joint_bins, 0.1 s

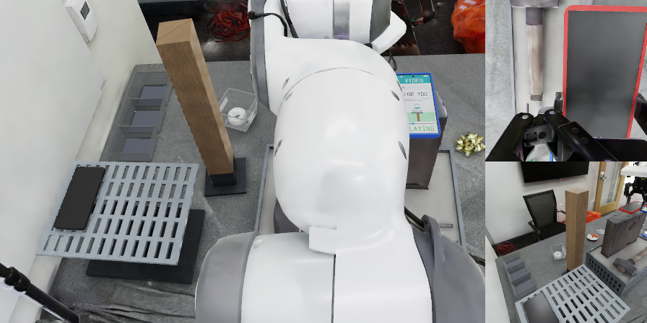R joints 29 4 -30 -102 0 105 85, 580 -8 408, -1 -1 -100, 100 4 -1, 71. Camera -10 4 1066, 55 21 -81, 13 -98 -16

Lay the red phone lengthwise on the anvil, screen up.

127 129 128 124 129 133 126 163
